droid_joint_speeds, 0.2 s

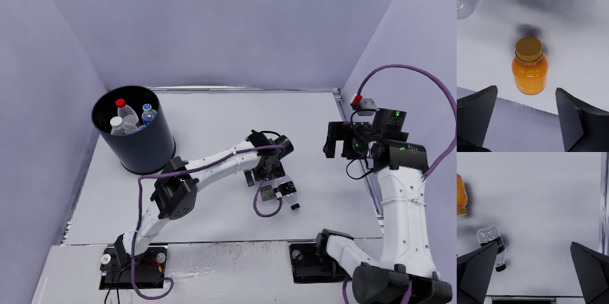R joints -14 61 69 -55 -10 -9, 265 -343 257, 70 1 -71, 1 -100 -1, 87. L joints -61 134 122 -65 -8 106, 304 -116 101, 24 -12 -96, -23 96 -18, 70. Camera -110 9 856, 52 -2 -85, -2 -100 1

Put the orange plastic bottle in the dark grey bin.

[0.00, 0.00, 0.00, 0.00, 0.00, 0.00, 0.00, 0.03, 0.19, -0.25, 0.43, 0.00, -0.02, 0.19]
